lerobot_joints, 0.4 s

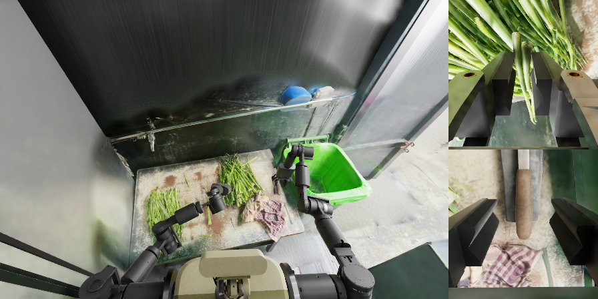R joints -27 88 106 -39 -14 100 -6, 597 -367 88, 0 0 -100, -9 -100 0, 44. L joints 27 111 -22 -56 -25 73 134, 584 -29 104, 54 -25 -81, 42 91 0, 13. Camera -60 30 1245, 64 -4 -77, -5 -100 1
{"right_j1.pos": -27.1, "right_j2.pos": 88.0, "right_j3.pos": 105.6, "right_j4.pos": -38.6, "right_j5.pos": -13.6, "right_j6.pos": 100.3, "right_j7.pos": -6.3, "right_grip.pos": 56, "left_j1.pos": 27.0, "left_j2.pos": 111.0, "left_j3.pos": -22.3, "left_j4.pos": -55.9, "left_j5.pos": -25.5, "left_j6.pos": 73.2, "left_j7.pos": 134.3, "left_grip.pos": 17}

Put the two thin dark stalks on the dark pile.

{"right_j1.pos": -27.1, "right_j2.pos": 88.0, "right_j3.pos": 105.6, "right_j4.pos": -38.6, "right_j5.pos": -13.6, "right_j6.pos": 100.3, "right_j7.pos": -6.3, "right_grip.pos": 59, "left_j1.pos": 25.7, "left_j2.pos": 112.4, "left_j3.pos": -22.2, "left_j4.pos": -52.4, "left_j5.pos": -26.2, "left_j6.pos": 70.5, "left_j7.pos": 136.3, "left_grip.pos": 18}
